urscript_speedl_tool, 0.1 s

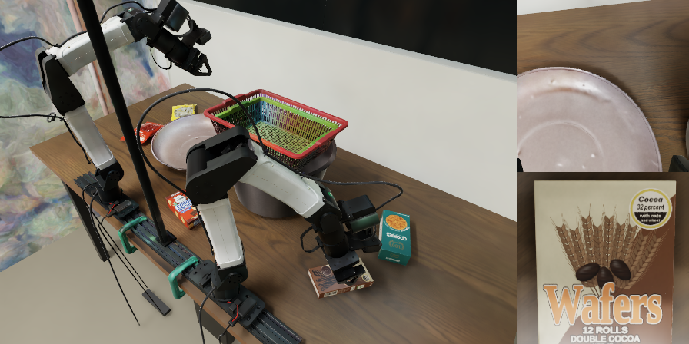R 221 696 475, 35 93 8, 24 -1 -97, 88. L -169 398 982, 52 69 50, 69 0 -72, 59. Camera 759, 1 64 77, 100 -1 0

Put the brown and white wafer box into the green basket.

speedl(in_tool([-0.005, 0.000, 0.026, 0.00, 0.00, 0.00]), a=5) # right
rq_move(0) # right
speedl(in_tool([0.000, 0.000, 0.000, 0.00, 0.00, 0.00]), a=5) # left
rq_move(83) # left
